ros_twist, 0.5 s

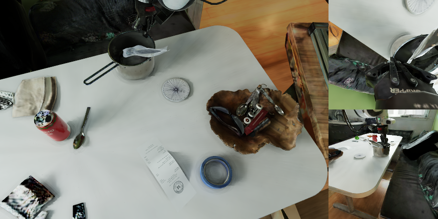R 766 -84 105, 12 -5 -99, 50 86 1, 4. Camera 640 525 680, 4 -46 -89, -100 -8 -1

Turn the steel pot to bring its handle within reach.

twist: {linear: {x: 0.023, y: -0.010, z: 0.000}, angular: {x: 0.00, y: -0.01, z: 0.31}}
gripper: {position: 0.000}
